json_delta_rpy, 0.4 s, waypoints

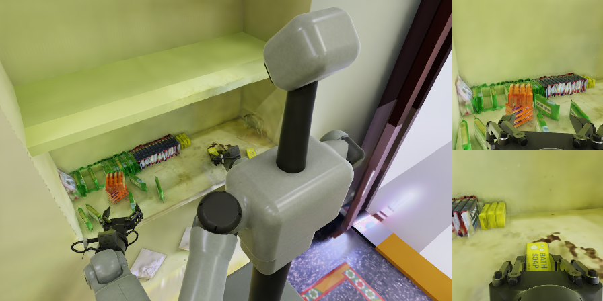R 522 -90 12, 90 -8 -44, -9 -100 0, 37. L 355 369 125, 89 -37 -27, -39 -92 0, 89. Camera -353 424 926, 62 -42 -66, -55 -83 0

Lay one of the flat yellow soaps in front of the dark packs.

{"right": {"position": {"x": -0.8, "y": 0.8, "z": 39.3}, "rotation": {"roll": -0.1, "pitch": -0.1, "yaw": 0.1}, "grip": 0.00}, "left": {"position": {"x": 0.1, "y": 0.2, "z": 0.0}, "rotation": {"roll": 0.0, "pitch": 0.0, "yaw": 0.1}, "grip": 1.00}}
